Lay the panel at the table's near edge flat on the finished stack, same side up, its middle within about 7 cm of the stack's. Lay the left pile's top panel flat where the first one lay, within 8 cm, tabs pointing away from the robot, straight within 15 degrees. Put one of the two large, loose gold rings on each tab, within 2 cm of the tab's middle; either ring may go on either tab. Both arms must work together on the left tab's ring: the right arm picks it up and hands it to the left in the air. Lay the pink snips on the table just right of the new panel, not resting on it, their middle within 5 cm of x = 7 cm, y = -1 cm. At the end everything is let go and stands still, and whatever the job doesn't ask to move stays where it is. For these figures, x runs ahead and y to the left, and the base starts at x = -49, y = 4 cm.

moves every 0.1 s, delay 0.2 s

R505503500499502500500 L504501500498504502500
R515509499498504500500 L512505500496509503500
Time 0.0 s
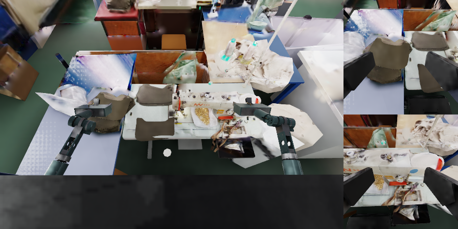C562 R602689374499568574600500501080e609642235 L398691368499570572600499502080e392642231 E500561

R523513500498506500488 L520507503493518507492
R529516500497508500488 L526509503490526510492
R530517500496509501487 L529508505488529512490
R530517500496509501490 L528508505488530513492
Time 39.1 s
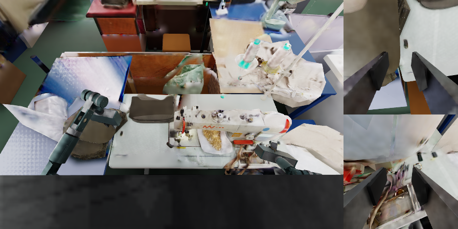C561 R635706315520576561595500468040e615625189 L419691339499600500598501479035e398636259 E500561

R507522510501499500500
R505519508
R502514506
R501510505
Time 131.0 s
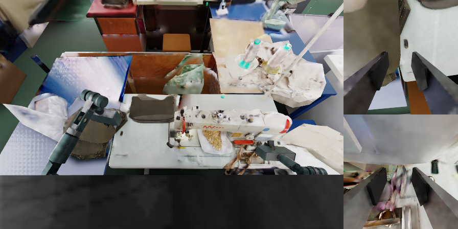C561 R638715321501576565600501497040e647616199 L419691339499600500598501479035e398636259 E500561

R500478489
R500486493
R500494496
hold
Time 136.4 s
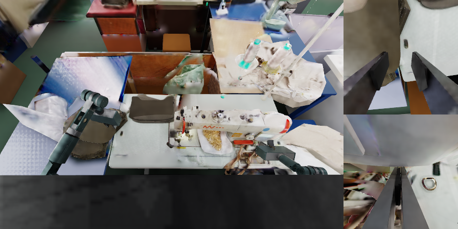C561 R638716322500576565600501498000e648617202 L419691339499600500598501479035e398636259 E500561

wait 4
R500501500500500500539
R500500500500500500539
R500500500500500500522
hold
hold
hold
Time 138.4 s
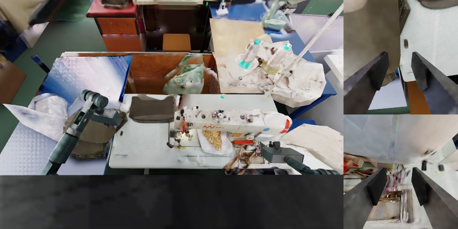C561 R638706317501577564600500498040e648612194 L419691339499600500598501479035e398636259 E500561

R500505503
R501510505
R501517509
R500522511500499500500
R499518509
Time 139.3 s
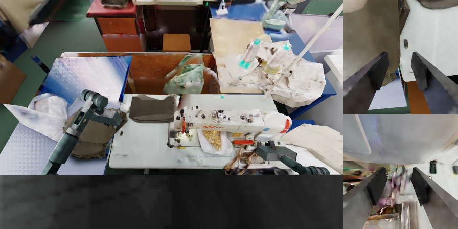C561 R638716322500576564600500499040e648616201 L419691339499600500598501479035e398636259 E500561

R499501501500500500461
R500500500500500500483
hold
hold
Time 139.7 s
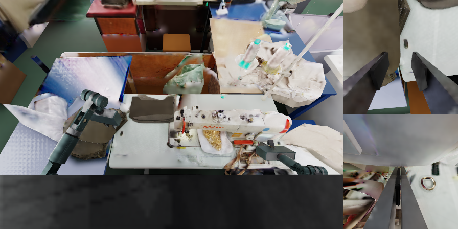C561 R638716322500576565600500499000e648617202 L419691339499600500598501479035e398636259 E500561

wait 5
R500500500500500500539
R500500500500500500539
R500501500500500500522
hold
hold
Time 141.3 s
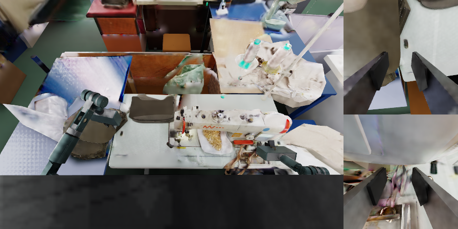C561 R638713320500577564600501499040e648615199 L419691339499600500598501479035e398636259 E500561

R500486492
R500493497
hold
hold
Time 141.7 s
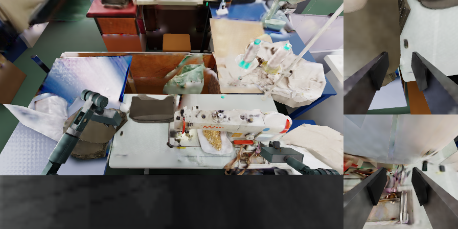C561 R638706317500577564600500499040e649612194 L419691339499600500598501479035e398636259 E500561

hold
R501506502501501500500
R501511505
R500517508
R500521511
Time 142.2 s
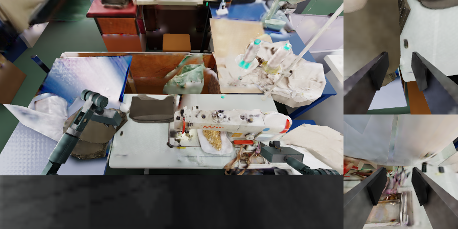C561 R638707318501576565600500498040e649612195 L419691339499600500598501479035e398636259 E500561

R500518509
R500513507
R500509505
R499507504
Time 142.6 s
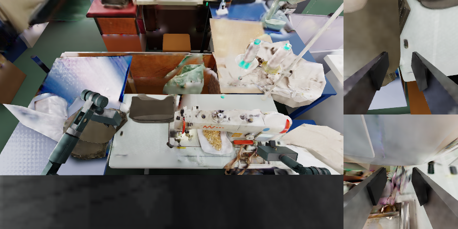C561 R638715322501576565600500498040e648616200 L419691339499600500598501479035e398636259 E500561

R500504502500500501461
R500501501500500501461
R500500500500500500482
hold
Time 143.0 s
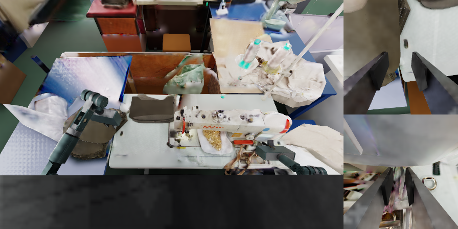C561 R638716323500576565600501498000e648617202 L419691339499600500598501479035e398636259 E500561

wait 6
R500500500500500500539
R500500500500500500539
R500500500500500500522
hold
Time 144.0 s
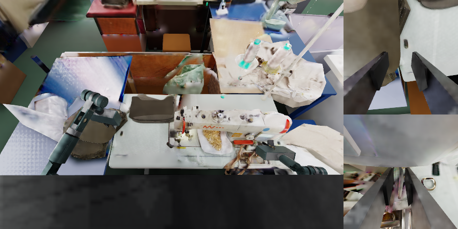C561 R638716323500576565600501498040e648617202 L419691339499600500598501479035e398636259 E500561

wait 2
R500495498
R500490495
R500481491
R500474487500499499500
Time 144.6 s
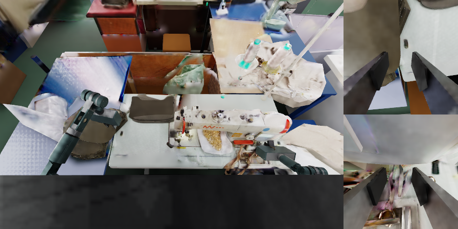C561 R638715321500576565600501498040e648615200 L419691339499600500598501479035e398636259 E500561

R500478489
R500486492
R501494496
R501498499
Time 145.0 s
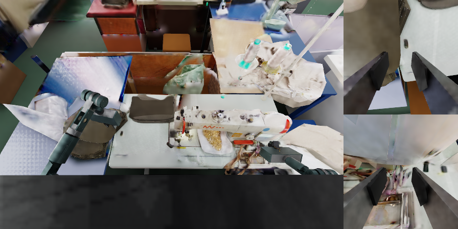C561 R638707318500576565600500499040e649612195 L419691339499600500598501479035e398636259 E500561

hold
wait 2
R499506502504501500500
R497511503508501500500
R496518504508501500500
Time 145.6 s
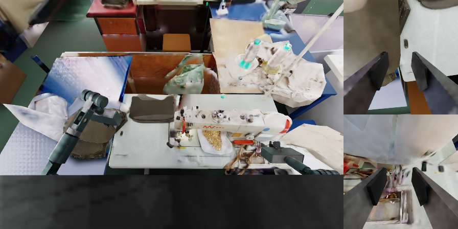C561 R638705319501573568600500499040e648612194 L419691339499600500598501479035e398636259 E500561

R497522508507501500500
R498519509504500500500
R499514507
R499509506
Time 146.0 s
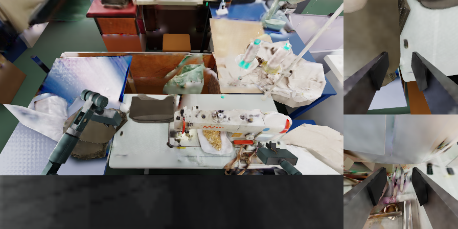C561 R637713321502567574600501497040e646615196 L419691339499600500598501479035e398636259 E500561

R500507505
R500504503500500500461
R500501501500500500461
R500499501500500500481
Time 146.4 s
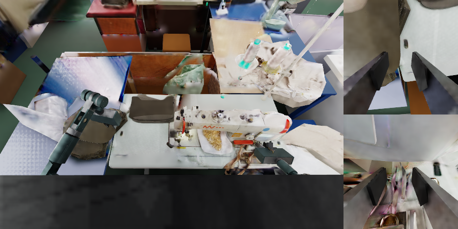C561 R637716323502566575600500498020e646617199 L419691339499600500598501479035e398636259 E500561

R497501498
hold
hold
hold
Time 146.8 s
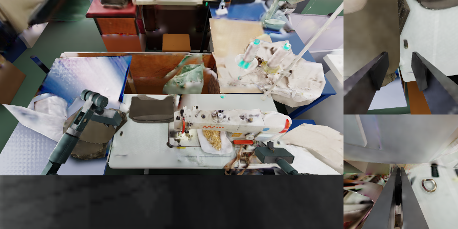C561 R638716323502567575600500498000e646617200 L419691339499600500598501479035e398636259 E500561

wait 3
R500500500500500500539
R500500500500500500539
R500501500500500500522
hold
hold
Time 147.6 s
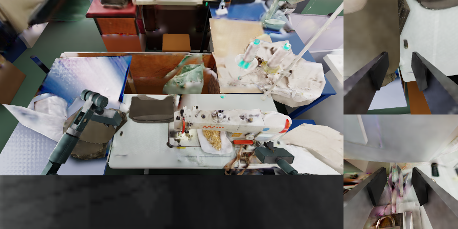C561 R637716323502567574600500498040e646617200 L419691339499600500598501479035e398636259 E500561

hold
R500495497
R500490494
R500481488
R500473483
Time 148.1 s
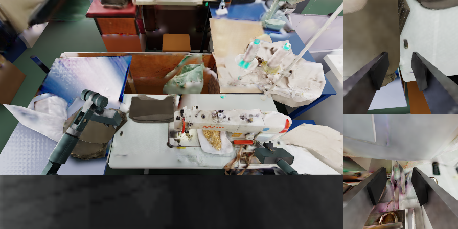C561 R637715321501567574600500498040e646615197 L419691339499600500598501479035e398636259 E500561

R500479485
R501487490
R500494495
R500498498
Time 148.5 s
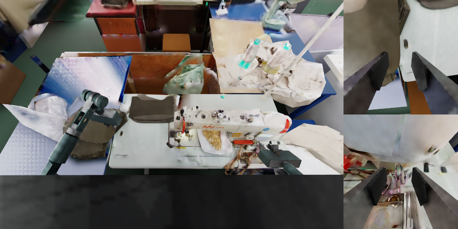C561 R636707316501567574600500498040e646611191 L419691339499600500598501479035e398636259 E500561

hold
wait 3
R499505505497501501500
R499510509494501501500
R499514516493502501500
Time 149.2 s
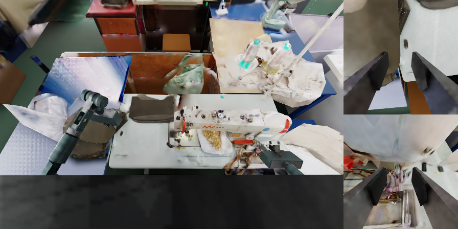C561 R637706315501568573600500498040e646611190 L419691339499600500598501479035e398636259 E500561

R499519519491502501500
R499517516495501500500
R500513511
R500511506
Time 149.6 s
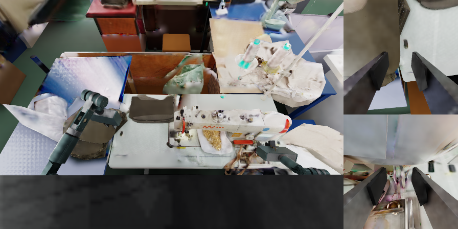C561 R636712321502576565600501496040e644617197 L419691339499600500598501479035e398636259 E500561

R500508504
R499504502500500500461
R500501501500500500461
R500500500500500500482
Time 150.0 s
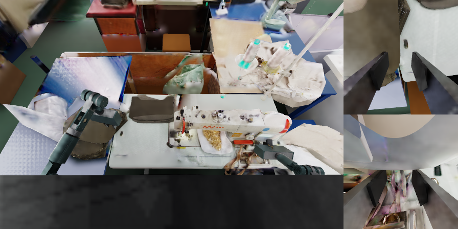C561 R636716323503576565600501495029e643620201 L419691339499600500598501479035e398636259 E500561

hold
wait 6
R500500500500500500539
R500501500500500500539
R500501500500500500522
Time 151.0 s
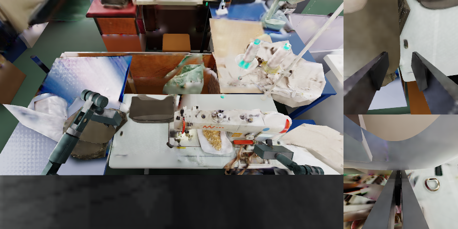C561 R636716324503576565600501495018e642620201 L419691339499600500598501479035e398636259 E500561

hold
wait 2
R500495498
R500490496
R499481491
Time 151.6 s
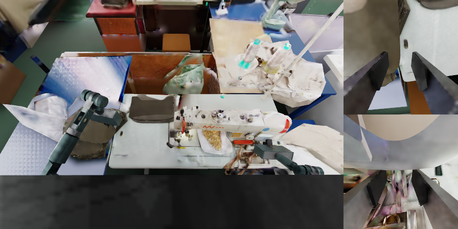C561 R636716323503576565600501495040e642619200 L419691339499600500598501479035e398636259 E500561

R499474487
R500479489
R500486492
R500493497
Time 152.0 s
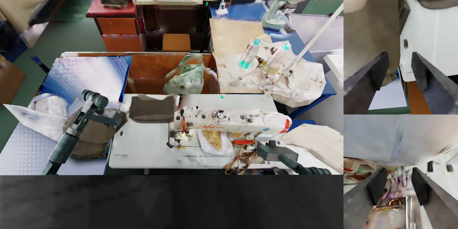C561 R636707319502576565600501495040e643617195 L419691339499600500598501479035e398636259 E500561

hold
hold
hold
R501506502499500500500
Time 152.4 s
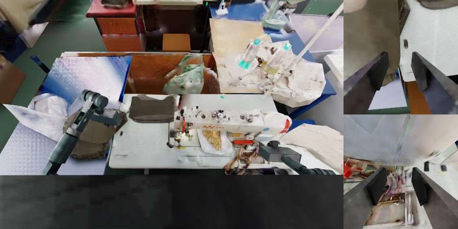C561 R636706318503576565600501495040e643616193 L419691339499600500598501479035e398636259 E500561

R502511504
R502516509
R501521511
R500518509
R500513507
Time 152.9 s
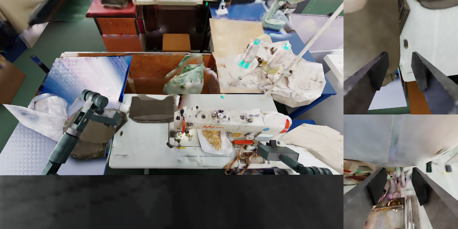C561 R636712321503577564600501495040e643618197 L419691339499600500598501479035e398636259 E500561

R500510505
R500507504
R500503502499500500461
R500501501499500500461
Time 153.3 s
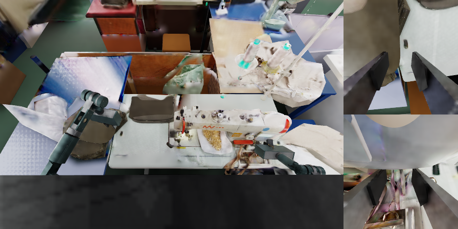C561 R637716323503576565600501495040e643620201 L419691339499600500598501479035e398636259 E500561

R500500501500500500482
R497501499
hold
hold
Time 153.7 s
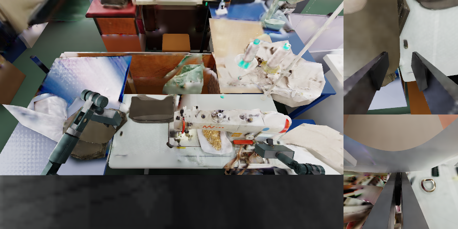C561 R638716324503577564600500495000e643620202 L419691339499600500598501479035e398636259 E500561

hold
hold
hold
hold
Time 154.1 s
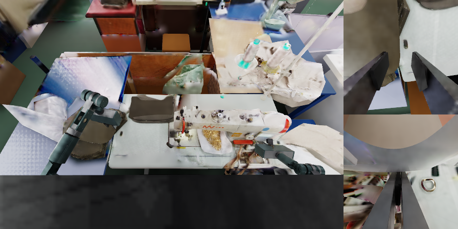C561 R638716324503577564600500495000e643620202 L419691339499600500598501479035e398636259 E500561

R499500500500500500539
R499500500500500500539
R500500500500500500522
hold
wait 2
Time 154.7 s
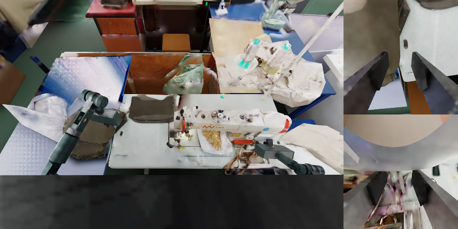C561 R638717324503577564600500495040e643620201 L419691339499600500598501479035e398636259 E500561

R499495498
R499490496
R499482492
R499474488501499500500
R499479490
R499486494
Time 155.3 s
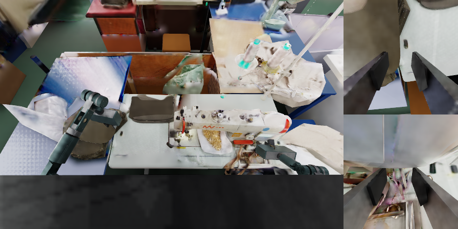C561 R636710320502577564600501495040e643618197 L419691339499600500598501479035e398636259 E500561

R499493496
R500498499
hold
hold
